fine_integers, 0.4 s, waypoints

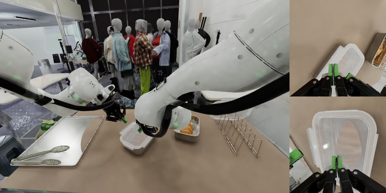R 464 20 83, 29 46 -84, -44 -71 -54, 0. L 520 111 101, 12 -52 -85, 19 -82 53, 0. Camera -42 -42 504, 91 6 -42, 4 -100 -5
46414,2004,8286,-24843,7080,-2083,27,51989,11103,10079,25672,2972,789,0

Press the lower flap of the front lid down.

46338,2003,7271,-24821,7071,-2114,33,52048,11123,8080,25683,2972,779,43
